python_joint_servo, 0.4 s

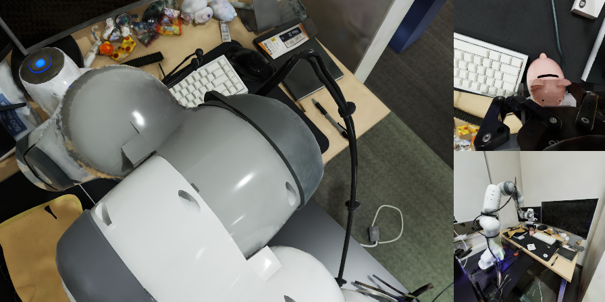R joints -7 21 4 -126 -5 148 -7, 560 -36 74, 1 0 -100, -10 100 -1, 88. Camera 125 12 936, 25 -25 -93, -71 -71 0
arm.servo_j([-0.131, 0.365, 0.064, -2.191, -0.083, 2.583, -0.120])
arm.gripper.move(0.088)

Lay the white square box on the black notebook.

arm.servo_j([-0.181, 0.166, 0.072, -2.309, -0.045, 2.496, -0.297])
